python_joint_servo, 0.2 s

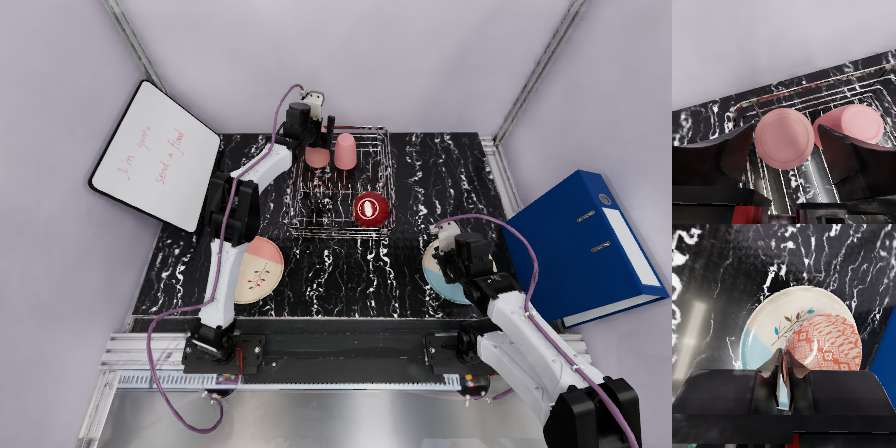R joints 12 46 18 -20 5 -15, 218 -281 57, 68 6 -74, 34 -91 24, 6. L joints -20 139 118 -3 -2 -1, 641 85 138, 87 -27 -41, -30 -95 0, 86. Camera -121 11 854, 51 1 -86, 0 -100 -1
right.servo_j([0.205, 0.799, 0.310, -0.357, 0.080, -0.267])
right.gripper.move(0.006)
left.servo_j([-0.348, 2.433, 2.054, -0.055, -0.036, -0.019])
left.gripper.move(0.086)

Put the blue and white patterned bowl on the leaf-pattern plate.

right.servo_j([0.207, 0.794, 0.313, -0.377, 0.073, -0.258])
right.gripper.move(0.042)
left.servo_j([-0.348, 2.433, 2.055, -0.055, -0.036, -0.018])
left.gripper.move(0.045)
